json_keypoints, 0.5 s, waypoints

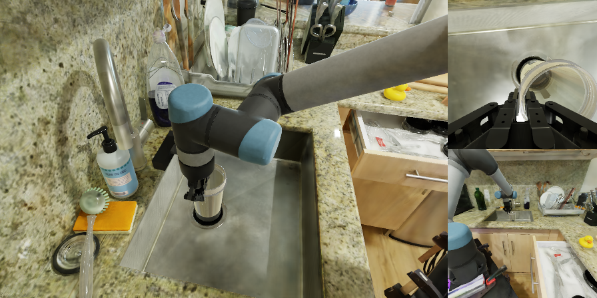R 451 530 142, 8 -6 -99, 76 -64 10, 8. Camera 57 656 673, 67 -31 -68, -41 -91 2
{"arm": {"points": [441.5, 538.2, 261.5, 440.9, 539.3, 140.7, 461.9, 521.7, 143.6]}}

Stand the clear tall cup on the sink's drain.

{"arm": {"points": [441.7, 537.7, 261.3, 428.4, 549.2, 138.8, 474.5, 510.6, 145.1]}}
